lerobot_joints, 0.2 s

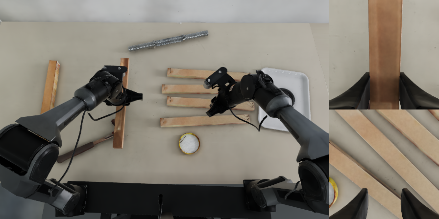R joints 17 88 -52 15 46 -32, 288 -182 123, 17 21 -96, 64 -77 -5, 37. L joints -29 99 -60 7 45 -31, 318 153 88, 19 1 -98, -3 -100 -2, 30. Camera 1 4 851, 34 -1 -94, -2 -100 0
{"right_j1.pos": 16.7, "right_j2.pos": 87.8, "right_j3.pos": -52.1, "right_j4.pos": 14.9, "right_j5.pos": 45.5, "right_j6.pos": -32.3, "right_grip.pos": 35, "left_j1.pos": -29.0, "left_j2.pos": 98.8, "left_j3.pos": -60.1, "left_j4.pos": 7.1, "left_j5.pos": 44.5, "left_j6.pos": -31.3, "left_grip.pos": 28}

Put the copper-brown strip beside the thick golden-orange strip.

{"right_j1.pos": 22.5, "right_j2.pos": 90.3, "right_j3.pos": -54.5, "right_j4.pos": 17.3, "right_j5.pos": 46.9, "right_j6.pos": -36.6, "right_grip.pos": 34, "left_j1.pos": -24.4, "left_j2.pos": 97.3, "left_j3.pos": -59.2, "left_j4.pos": 5.9, "left_j5.pos": 45.3, "left_j6.pos": -25.9, "left_grip.pos": 14}
